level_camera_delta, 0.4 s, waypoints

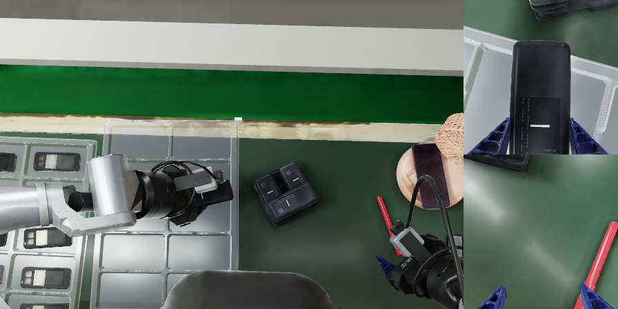R 323 994 36, -37 85 39, 73 0 69, 57. L -66 1027 150, 51 85 13, 26 -1 -97, 47. Camera 1125, 0 97 23, 100 0 0

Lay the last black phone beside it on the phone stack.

R500500500500500500499 L621498525501482500489
